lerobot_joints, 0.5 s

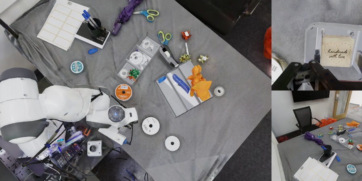R joints -9 8 -24 -159 16 167 -63, 299 -230 73, 0 -1 -100, -21 98 -1, 59. Camera 264 -367 1351, 17 16 -97, 70 -72 0
{"j1.pos": -9.4, "j2.pos": 8.3, "j3.pos": -24.3, "j4.pos": -159.4, "j5.pos": 15.7, "j6.pos": 167.1, "j7.pos": -62.9, "grip.pos": 67}

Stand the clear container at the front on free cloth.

{"j1.pos": -9.2, "j2.pos": -8.2, "j3.pos": -29.2, "j4.pos": -164.2, "j5.pos": -17.3, "j6.pos": 159.3, "j7.pos": -35.9, "grip.pos": 34}
